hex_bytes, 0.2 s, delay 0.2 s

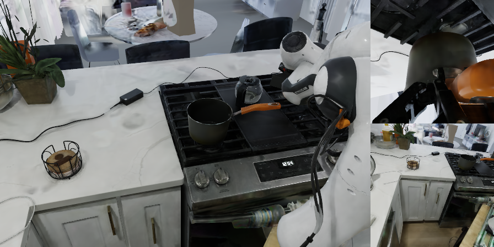R 453 560 1021, 39 68 62, -84 -2 55, 27. Camera 767, 0 62 79, 100 -1 0

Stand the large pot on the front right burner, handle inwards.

82385F7B99497F9921FF4
